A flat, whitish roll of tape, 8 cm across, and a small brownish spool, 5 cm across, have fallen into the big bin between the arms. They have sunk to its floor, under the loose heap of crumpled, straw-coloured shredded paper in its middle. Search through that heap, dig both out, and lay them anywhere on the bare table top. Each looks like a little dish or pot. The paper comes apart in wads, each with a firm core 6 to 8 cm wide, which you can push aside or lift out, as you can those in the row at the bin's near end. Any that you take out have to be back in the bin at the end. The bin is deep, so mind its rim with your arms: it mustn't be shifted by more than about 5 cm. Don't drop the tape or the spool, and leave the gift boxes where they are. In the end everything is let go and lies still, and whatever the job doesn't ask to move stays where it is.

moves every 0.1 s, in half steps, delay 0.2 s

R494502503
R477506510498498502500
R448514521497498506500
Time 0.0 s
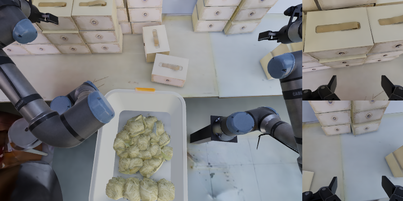C573 R641672379502588547600502492088 L377673401505588547599500490087

R411526535493496511500
R372538545489496515500
R330550549486494517500
R289562544482494520500
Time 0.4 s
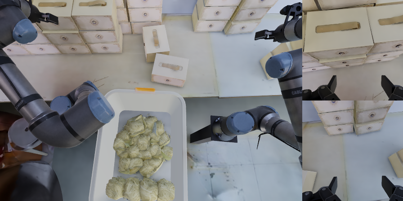C573 R631674383498589545600505493088 L377673401505588547599500490087

R250574534478492520500
R297560520483494516500
R273568502479494516500
R249576478477494514500
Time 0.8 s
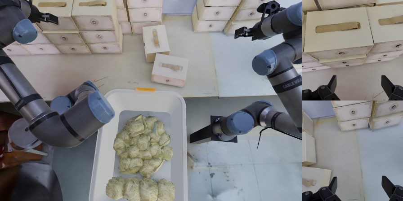C573 R605682388490592538599513495088 L377673401505588547599500490087

R295562476481494512500
R262574449477494510500
R239586415475494508500
R288570424478496506500
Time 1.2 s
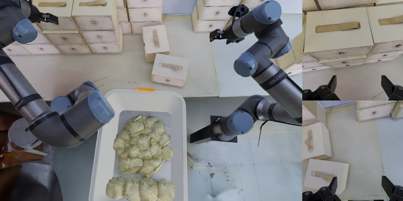C573 R582688386484594531598518496088 L377673401505588547599500490087

R264584386476496502500
R328562408482496502500
R300578369480496498500
R282592326476496496500
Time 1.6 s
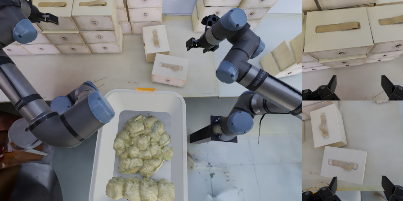C573 R551699374482596520598520496088 L377673401505588547599500490087

R323576350482498496500
R315590307479498494500
R369566352485498495500
R361580310483498492500
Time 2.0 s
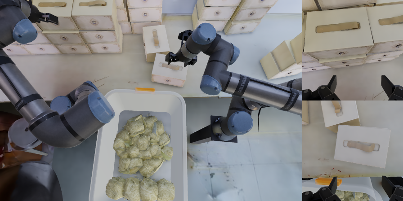C573 R530707358482598513598518496088 L377673401505588547599500490087

R362592272483498488500
R391576308487498489500
R396586275487498487500
R412592255489498485500
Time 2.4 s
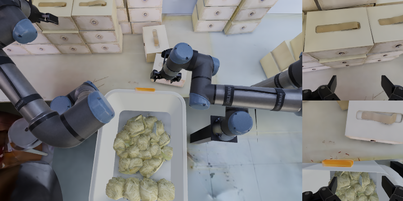C573 R513717335486599506599514496088 L377673401505588547599500490087

R437574301493500489500
R449578284493500487500
R465580278495500486500
R478582269497500486500
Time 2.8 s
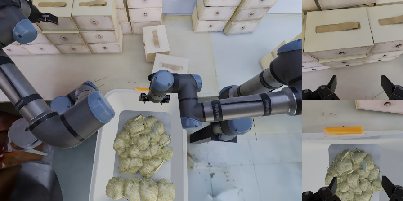C573 R503727306492600501600508496088 L377673401505588547599500490087

R490580276497498486500
R503572299499498488500
R510560334499500490500
R510544378501500492500
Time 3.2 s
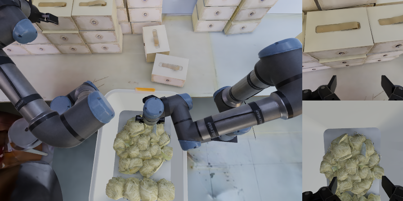C573 R500736282497600500600503496088 L377673401505588547599500490087

R509530423
R506518455
R504510478
R501506488
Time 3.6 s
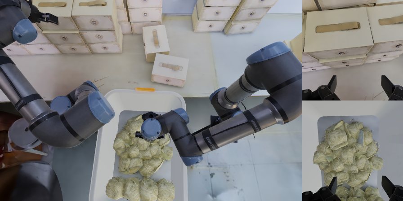C573 R502741268500600500600500496088 L377673401505588547599500490087

R501502494
hold
hold
hold
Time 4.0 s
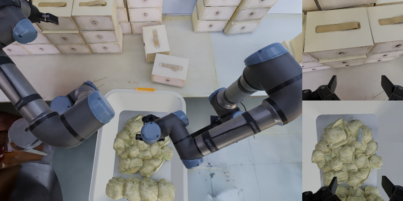C573 R502741267500600500600500496088 L377673401505588547599500490087

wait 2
R496516498500500498500
R489560493499500492500
R484622483498498484500
R484692477499498474500
R494752476499498466500
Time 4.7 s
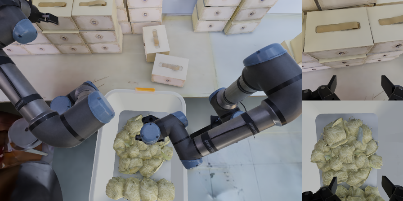C573 R501748266503600500600497496088 L377673401505588547599500490087

R498712484499500472500
R515734489499500468500
R530738497499500468500
R540734502499500470500
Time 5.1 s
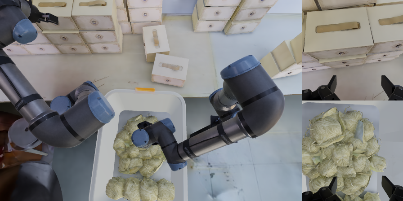C573 R500775263516599500599484497088 L377673401505588547599500490087

R541696504499500474500
R531636505498500482500
R522582504499502490500
R512544503
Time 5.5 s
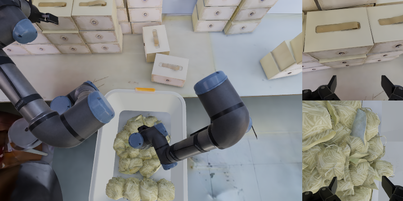C573 R504799263527596499596473497088 L377673401505588547599500490087

R506520501
R504510502
R502506502
hold
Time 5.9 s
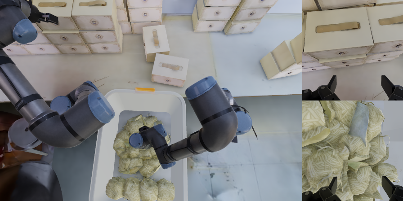C573 R505803263528596499596472497088 L377673401505588547599500490087

hold
hold
hold
hold
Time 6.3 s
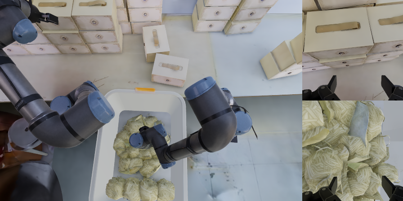C573 R506803263528596499596472496088 L377673401505588547599500490087

R500502500502506500495
R500504500504512500495
R500512500508526499483
R502520500512538499483
R502526500516550498472
R502530500518556498475
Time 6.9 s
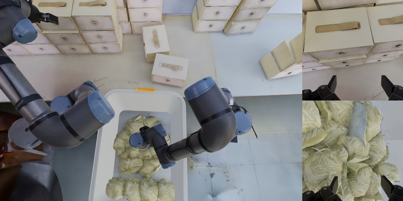C573 R506804264528596499595472489082 L377673401505588547599500490087

R502532498518560498468
R502532498518562498474
R500532498518562498468
R502532496520564498475
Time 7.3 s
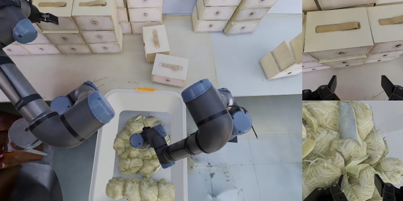C573 R506808264529596499588473461054 L377673401505588547599500490087

R502532498520564498468
R502532498520564498474
R502532498520564498468
R500532496518564498474
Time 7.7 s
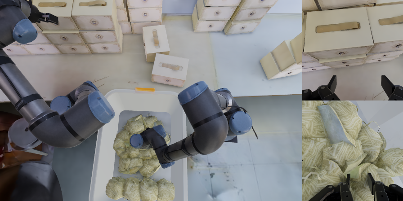C573 R507812264530595499576476440032 L377673401505588547599500490087

R500536496514550499475
R498540496510538499482
R498544498508526499488
R498548498506518499495
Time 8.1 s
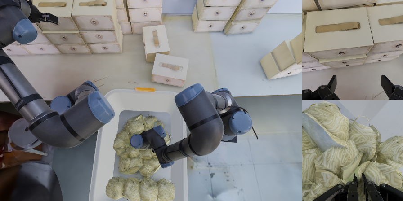C573 R507816264530595499558481421005 L377673401505588547599500490087

R498548498504514500500
R498538498504510500500
R486530499507520505533
R474522502509530511533
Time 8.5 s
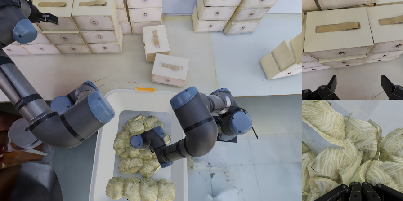C573 R507821263531595499553482417000 L377673401505588547599500490087

R500500500500500500533
R500500500500500500533
R506498497498492498525
R518496496498494496511
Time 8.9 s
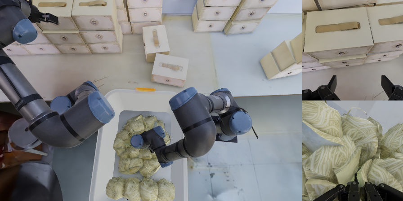C573 R506821264529596499550484415022 L377673401505588547599500490087

R514496497
R512496497
R508496497
R504498498
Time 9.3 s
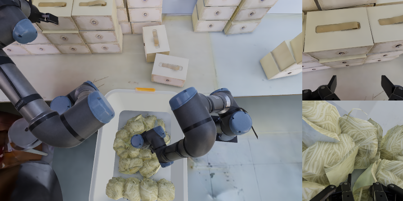C573 R508821264530595499551483416034 L377673401505588547599500490087

hold
hold
hold
hold
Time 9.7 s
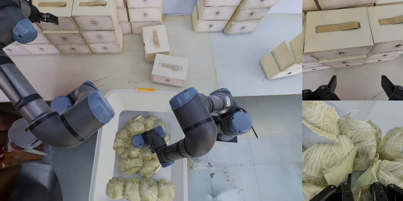C573 R509821263531595499552482416034 L377673401505588547599500490087

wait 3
R495506511500498502467
R490512519500496504467
R485516528501496506467
R476518524501504510490
R468518519503512514485
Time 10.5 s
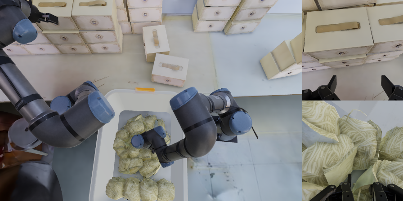C573 R508821264530596499553483417025 L377673401505588547599500490087

R461518512506520516500
R467514507505518514509
R464510505505524514525
R462506504506526516520
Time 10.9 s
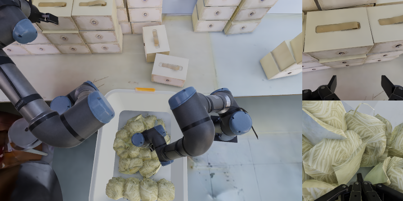C573 R504823266524597499550487414005 L377673401505588547599500490087

R456504502506532518516
R452502501506534518532
R450502501506536518525
R450502499506536518517
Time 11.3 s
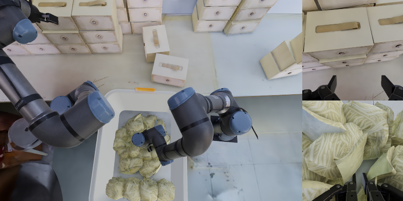C573 R499824266518598499540491409026 L377673401505588547599500490087

R458502500505530514517
R458502500505524512508
R458502500503518508500
R456502498503514508500
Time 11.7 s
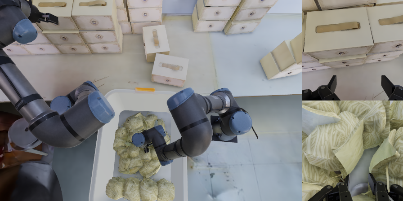C573 R493824266511599499527496404042 L377673401505588547599500490087

R452502499501514506500
R450502499501514506500
R450502499501514506500
R450504501501514506500
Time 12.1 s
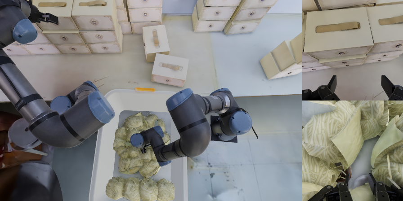C573 R488823265508600499522497403042 L377673401505588547599500490087

R454504500503512506500
R454502500502512504500
R454500500502512504500
R452498501500512504500
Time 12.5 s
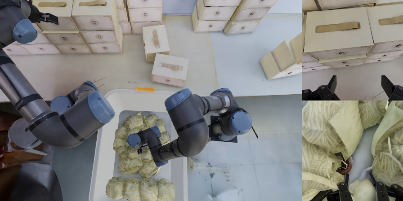C573 R483824265506600499517498402042 L377673401505588547599500490087

R452496501501512506500
R450494501501512506500
R450494501501512506500
R450494501501512506500
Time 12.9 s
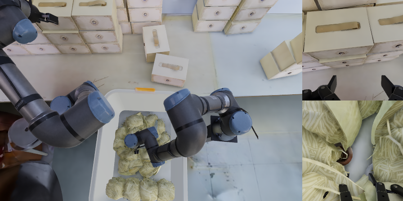C573 R477823265503600499513499401042 L377673401505588547599500490087

R460496502500510504500
R472488503500508502500
R484478504
R492468503
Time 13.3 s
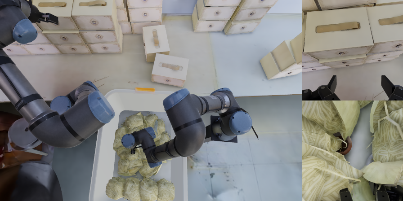C573 R471822264501600499508499400042 L377673401505588547599500490087

R494456503
R494452503
R496450502
R498450504
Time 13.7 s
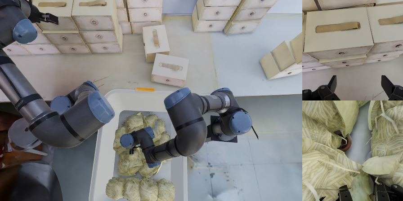C573 R470818264501600499508499400042 L377673401505588547599500490087

R500462504
R500462504
R500460504
R500458504
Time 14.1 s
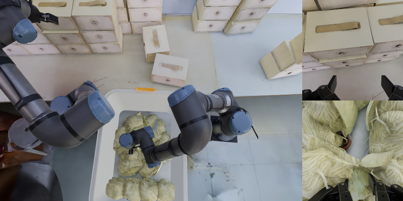C573 R470813264501600499507499400042 L377673401505588547599500490087

R500462504
R500472504
R500482504
R500490504
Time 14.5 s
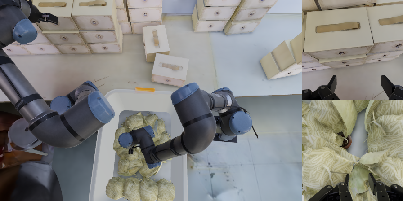C573 R470808264501600499507499400042 L377673401505588547599500490087

R500496504
hold
hold
hold
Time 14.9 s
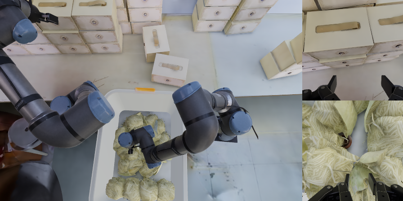C573 R470806265501600499507499400042 L377673401505588547599500490087

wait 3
R537510510502502498500
R610526532501508492500
R647530542501512490500
R630524536501510490500
R593516525501508494500
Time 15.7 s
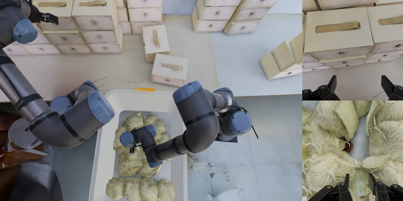C573 R477809267503600500505500400042 L377673401505588547599500490087

R553508513
R527502505
R512500501
R504498498
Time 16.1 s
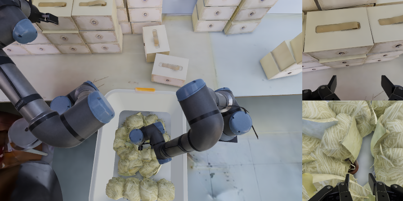C573 R488811271506600500502500400042 L377673401505588547599500490087

hold
hold
hold
hold
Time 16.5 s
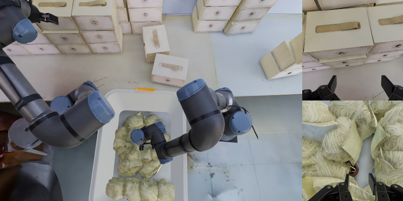C573 R489810270506600500501500400042 L377673401505588547599500490087

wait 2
R498512500500500500486
R500524500500500500486
R500536500500500498486
R502542500
R502546500500500498493
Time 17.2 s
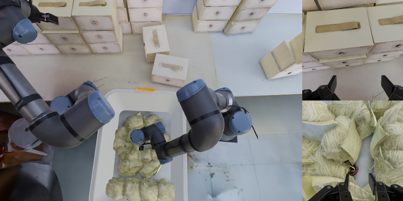C573 R489812270506600500501500400032 L377673401505588547599500490087

R502548502
R502550502
R502552502
R502552502
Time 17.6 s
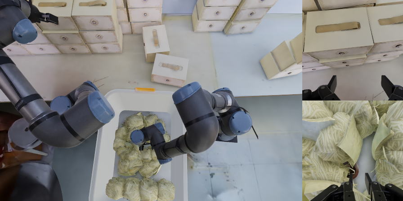C573 R489817270506600500502500400028 L377673401505588547599500490087

R502546502
R502544502
R502542502
R502538502
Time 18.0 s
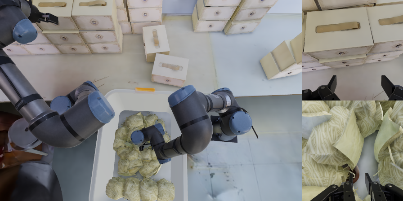C573 R489822270506600500502500400028 L377673401505588547599500490087

R502534502
R502530502
R502526502
R502520502500500500472
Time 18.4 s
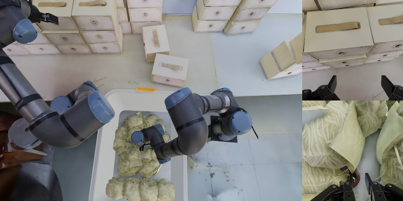C573 R489827270506600500502500400028 L377673401505588547599500490087

R502514502500500500472
R502510502500500500472
R502506502
R502504502500500500481
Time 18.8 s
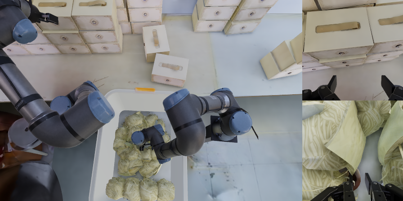C573 R489828270506600500502500400016 L377673401505588547599500490087

R502504502500500500488
R502504502500500500488
R502502502500500500488
R502502502
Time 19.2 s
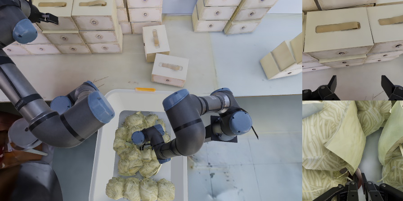C573 R489829270506600500502500400012 L377673401505588547599500490087

R502502504
R504502504
R504502504
R508492495
R511484489
R513478485
R510468483
R508460483
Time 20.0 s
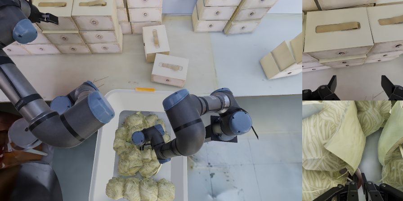C573 R489828269506600500502500400012 L377673401505588547599500490087

R509456485
R507462489
R505462491
R505460491
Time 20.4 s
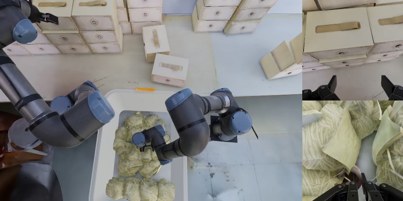C573 R490824268506600500502500400012 L377673401505588547599500490087

R505456491
R505458491
R505456491
R505454493
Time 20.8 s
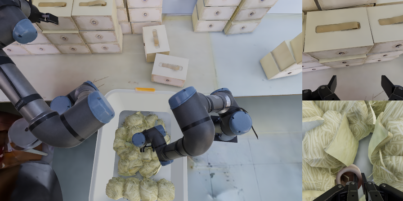C573 R490819267506600500502500400012 L377673401505588547599500490087

R505452493
R505452493
R506462495
R504474496
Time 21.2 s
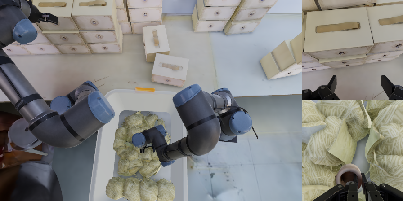C573 R491813266506600500502500400012 L377673401505588547599500490087

R504484498
R504490498
R502494500
R502496500
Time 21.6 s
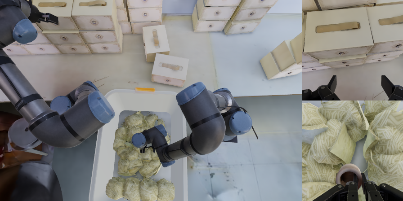C573 R491811265506600500502500400012 L377673401505588547599500490087

hold
hold
hold
hold
